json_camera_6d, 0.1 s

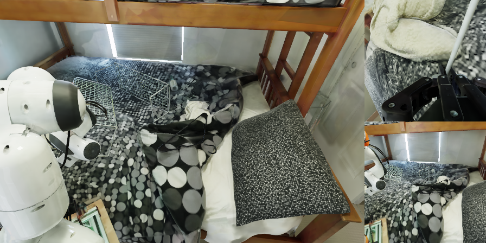R -594 106 966, -74 -2 67, 67 -8 73, 7. Camera 906, 0 -76 -65
{"arm": {"position": [-0.594, 0.106, 0.966], "rotation": [-0.041, -0.997, -0.072, 0.674, -0.081, 0.734], "gripper": 0.007}}

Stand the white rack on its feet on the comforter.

{"arm": {"position": [-0.564, 0.118, 0.971], "rotation": [-0.255, -0.958, -0.134, 0.660, -0.274, 0.700], "gripper": 0.000}}
